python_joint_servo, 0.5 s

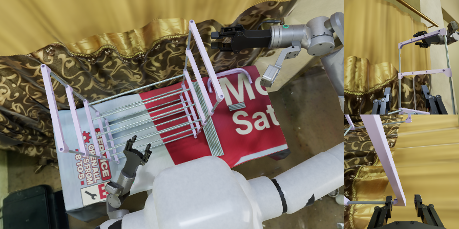R joints 89 79 -71 -99 27 -44 38, 427 -157 663, 31 94 -17, 14 13 98, 37. L joints 49 13 0 -118 -44 -43 -59, 241 121 436, 59 -54 60, -71 -70 6, 50. Camera 121 44 1231, 23 -6 -97, -25 -97 0
right.servo_j([1.551, 1.375, -1.248, -1.726, 0.476, -0.762, 0.666])
right.gripper.move(0.037)
left.servo_j([0.855, 0.219, -0.006, -2.068, -0.776, -0.755, -1.022])
left.gripper.move(0.050)

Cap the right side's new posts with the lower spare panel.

right.servo_j([1.596, 1.371, -1.249, -1.590, 0.662, -0.840, 0.945])
right.gripper.move(0.050)
left.servo_j([0.856, 0.222, -0.004, -2.068, -0.776, -0.757, -1.018])
